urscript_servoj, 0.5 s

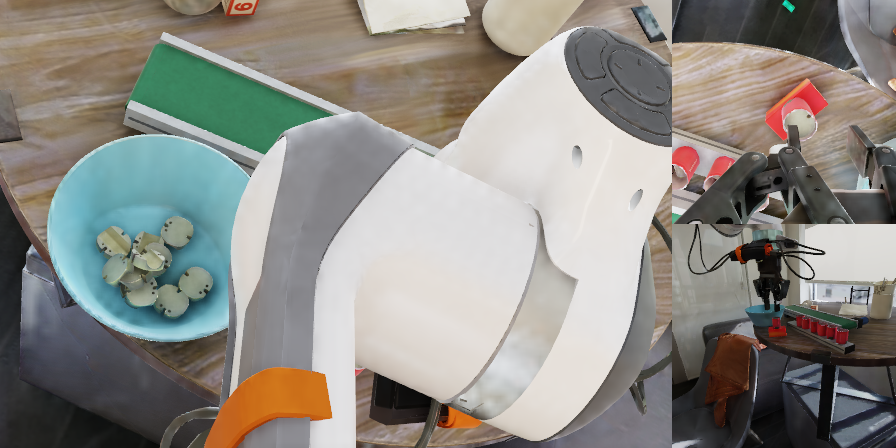R joints -1 -2 -26 -111 0 110 -24, 494 -245 99, -2 2 -100, 2 100 2, 42. Camera 298 0 711, 40 -34 -85, -14 -94 31
servoj([-0.0165, -0.0302, -0.4485, -1.9366, 0.0072, 1.9116, -0.4238])
rq_move(135)

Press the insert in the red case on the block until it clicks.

servoj([-0.0067, -0.0591, -0.4415, -1.9862, -0.0153, 1.9485, -0.5616])
rq_move(137)
